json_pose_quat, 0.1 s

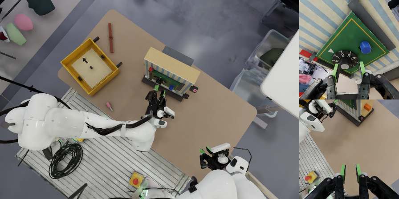R 424 -386 307, 20 48 -86, 81 -58 -14, 23. L 557 -33 196, 93 32 -19, 12 -73 -67, 46. Camera 361 -111 1267, 11 8 -99, 59 -81 0
{"right": {"position": [0.424, -0.386, 0.307], "rotation": [0.178, -0.864, -0.425, -0.201], "gripper": 0.023}, "left": {"position": [0.557, -0.033, 0.196], "rotation": [0.328, -0.754, 0.158, -0.546], "gripper": 0.046}}

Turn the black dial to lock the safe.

{"right": {"rotation": [0.177, -0.865, -0.425, -0.201]}, "left": {"position": [0.556, -0.024, 0.196], "rotation": [0.322, -0.755, 0.158, -0.549]}}
